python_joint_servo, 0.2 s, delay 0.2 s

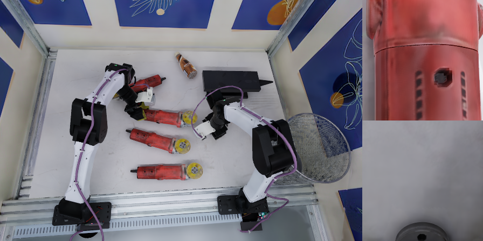R joints 16 109 66 -47 0 -102, 317 -217 15, 1 0 -100, 88 48 1, 47. L joints -16 148 126 -81 39 86, 399 80 33, -34 -54 -77, -94 20 28, 50. Camera -18 23 925, 39 -10 -91, -6 -99 9
right.servo_j([0.278, 1.896, 1.152, -0.817, 0.007, -1.779])
right.gripper.move(0.047)
left.servo_j([-0.281, 2.579, 2.194, -1.410, 0.679, 1.505])
left.gripper.move(0.050)

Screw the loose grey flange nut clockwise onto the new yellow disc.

right.servo_j([0.279, 1.918, 1.161, -0.813, 0.007, -1.784])
right.gripper.move(0.048)
left.gripper.move(0.009)
